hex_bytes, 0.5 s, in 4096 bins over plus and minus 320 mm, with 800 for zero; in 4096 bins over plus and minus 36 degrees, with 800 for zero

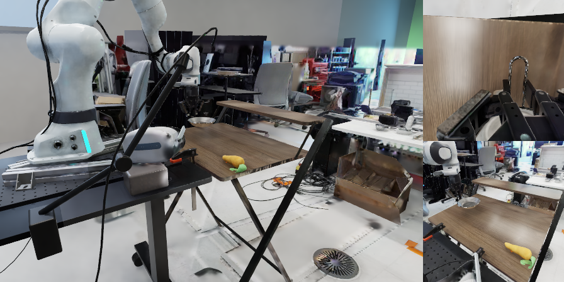R -103 294 1330, -1 100 0, 80 1 60, 24. Camera 370, 0 30 95, 100 0 0

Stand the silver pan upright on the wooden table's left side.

8247F28D37F67F7893FFD
